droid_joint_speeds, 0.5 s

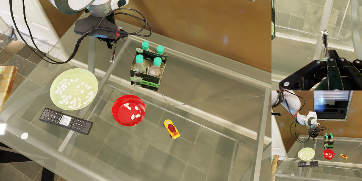R joints 16 31 14 -107 -13 139 -36, 565 308 77, 3 -1 -100, -96 28 -3, 3. Camera 639 -186 633, 3 45 -89, 100 -7 0

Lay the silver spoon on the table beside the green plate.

[0.06, 0.18, 0.02, 0.24, -0.01, -0.09, -0.08, 0.59]
